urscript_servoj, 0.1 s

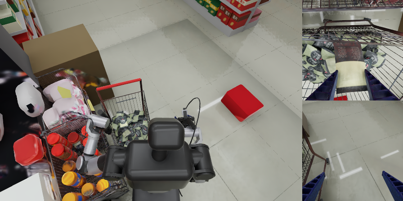R joints 2 -9 0 -120 -13 57 -94, 434 -231 211, 79 10 -60, 13 -99 1, 103. L joints -6 44 13 -122 49 105 -45, 316 357 250, 19 1 -98, 86 47 17, 49. Camera -167 39 1485, 51 -1 -86, -1 -100 0
servoj([0.0410, -0.1573, 0.0083, -2.0901, -0.2195, 0.9933, -1.6480]) # right
rq_move(0) # right
servoj([-0.0967, 0.7691, 0.2202, -2.1252, 0.8509, 1.8285, -0.7832]) # left
rq_move(134) # left

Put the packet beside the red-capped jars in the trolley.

servoj([-0.3304, 0.7885, 0.0010, -2.0271, 0.7916, 1.8716, -0.9151]) # left
rq_move(170) # left
